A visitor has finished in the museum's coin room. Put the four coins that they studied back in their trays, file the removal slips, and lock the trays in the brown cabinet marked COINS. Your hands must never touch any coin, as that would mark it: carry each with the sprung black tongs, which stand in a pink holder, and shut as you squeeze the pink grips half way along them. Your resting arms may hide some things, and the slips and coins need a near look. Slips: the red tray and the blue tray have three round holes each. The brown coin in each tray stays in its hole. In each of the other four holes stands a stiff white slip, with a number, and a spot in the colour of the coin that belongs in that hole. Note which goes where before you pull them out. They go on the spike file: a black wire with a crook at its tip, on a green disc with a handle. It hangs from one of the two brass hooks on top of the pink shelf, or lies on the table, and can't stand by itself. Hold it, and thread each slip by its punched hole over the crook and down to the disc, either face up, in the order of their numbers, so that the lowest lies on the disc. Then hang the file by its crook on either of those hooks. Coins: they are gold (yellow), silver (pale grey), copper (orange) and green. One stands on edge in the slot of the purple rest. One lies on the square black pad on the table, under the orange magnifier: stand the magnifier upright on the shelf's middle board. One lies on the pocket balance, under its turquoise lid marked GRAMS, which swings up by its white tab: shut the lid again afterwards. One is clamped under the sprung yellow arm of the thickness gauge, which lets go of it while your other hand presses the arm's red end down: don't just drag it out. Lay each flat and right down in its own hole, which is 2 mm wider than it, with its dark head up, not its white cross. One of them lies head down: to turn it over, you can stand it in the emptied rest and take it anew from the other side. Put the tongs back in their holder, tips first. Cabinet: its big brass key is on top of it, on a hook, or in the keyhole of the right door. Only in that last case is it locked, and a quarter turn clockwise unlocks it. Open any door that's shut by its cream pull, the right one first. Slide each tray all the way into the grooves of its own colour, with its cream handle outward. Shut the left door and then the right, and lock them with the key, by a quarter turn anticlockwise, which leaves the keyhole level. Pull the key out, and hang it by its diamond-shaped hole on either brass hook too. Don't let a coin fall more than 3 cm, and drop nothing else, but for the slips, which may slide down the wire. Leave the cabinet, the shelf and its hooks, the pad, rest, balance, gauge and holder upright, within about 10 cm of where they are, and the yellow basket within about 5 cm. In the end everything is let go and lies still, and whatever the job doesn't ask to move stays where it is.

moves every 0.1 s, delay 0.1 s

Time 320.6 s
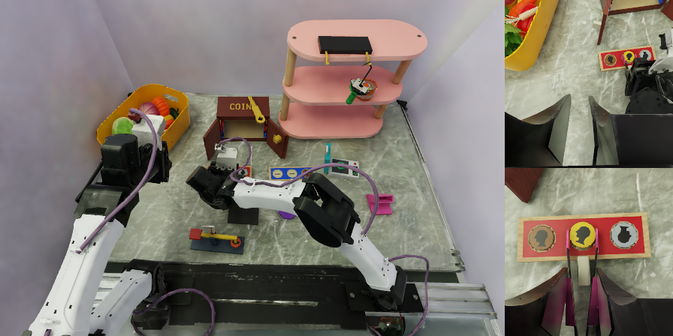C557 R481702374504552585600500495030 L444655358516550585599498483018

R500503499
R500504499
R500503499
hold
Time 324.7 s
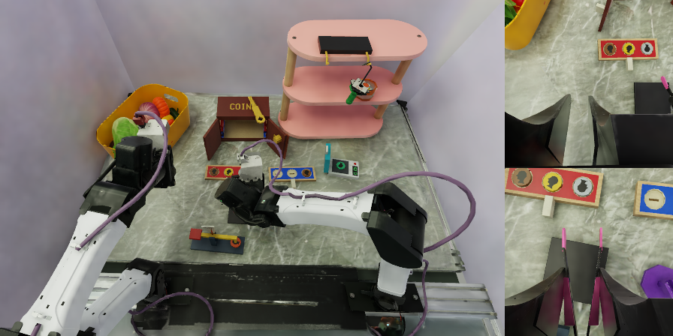C557 R500687350489561578599497517036 L446660354507559581600493496018

R517493474496491499500 L498505490493486496496
R521497472495491497500 L498505489492485496500
R529500465494490495500 L500507488491484496500
R521499472495492495500 L499505490492487497500
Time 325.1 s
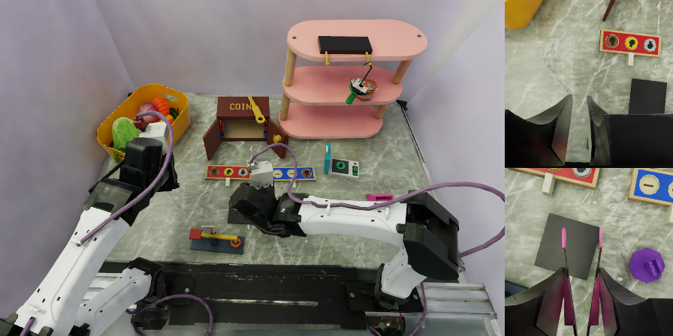C557 R506683341481563575597499525036 L447662352501564577599489508015

R521501471495492495500 L498506489492486497500
R523507468495492495500 L498506488492485497500
R530513461494491493500 L500507486491484496500
R523510469495493494500 L498506488493487497500
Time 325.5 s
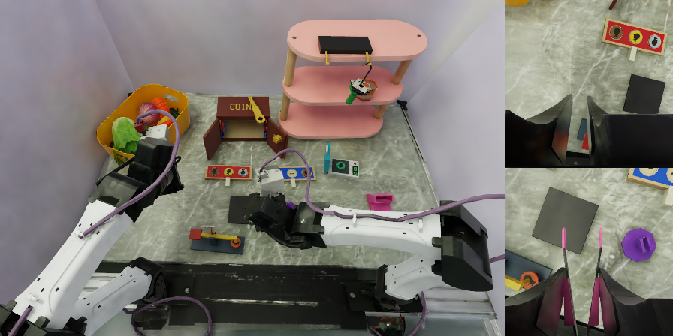C557 R512682331475566571594499534036 L449665349495570571597487519015

R510512470495493495500 L497506488492486497500
R501520467494493495500 L497506487492485497500
R498529458493491493500 L500508486490484497500
R500526467494493494500 L499506488492487498500
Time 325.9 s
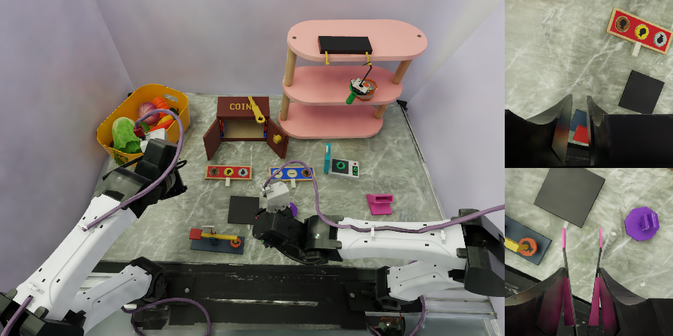C557 R512684321469568566590499544036 L449667346491575565594485531015

R493525471494494495500 L497506487492486498495
R487526473494495494500 L497506486492486498495
R479529467494493494500 L498507485491485498500
R481525472494494495500 L498506487492488499500
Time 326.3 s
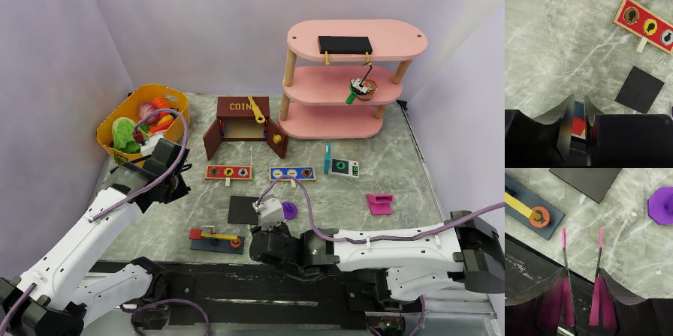C557 R510690312466573560585497552036 L450670343487580558589484542010

R470517480495496498500 L498508484490485499500
R459509488495497502500 L499510482488481498500
R456506499496498503500 L501513479486478496500
R462507509497499502500 L501515476484476496500
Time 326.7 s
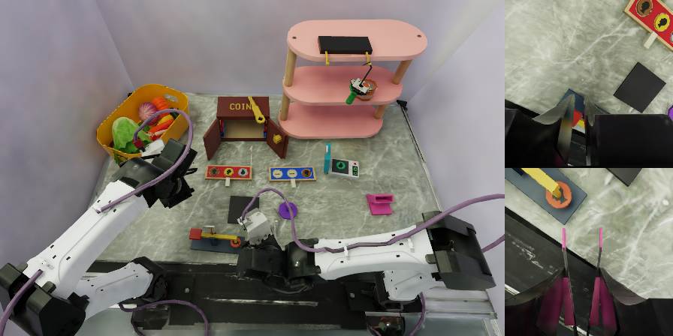C557 R504694308466576555582496556036 L452673340483585550584486553010

R470505517 L501515473483476495500
R472503522 L504514472483476494500
R477502518 L505514471482476494500
R483503511 L505515471482476494500
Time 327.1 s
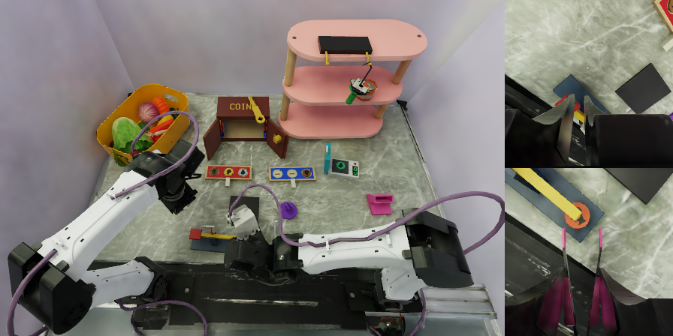C557 R497695311464576554582498557036 L453678335479592533569490571010

R487503505 L506515470481477494500
R489502504 L506515470481477493500
R489502504 L505516468480476494500
R489502505 L503517467480477494500
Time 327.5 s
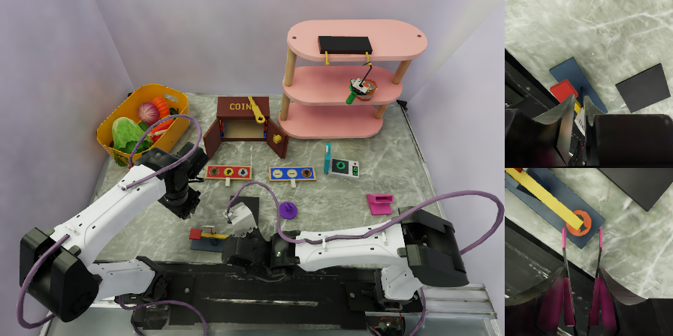C557 R496695312464577553581498558036 L457683331482597516551495586010

R491502504 L499515469482482497500
R495502504 L496516472484486499491
R498501502 L495515476487491501491
L494516478488493502500
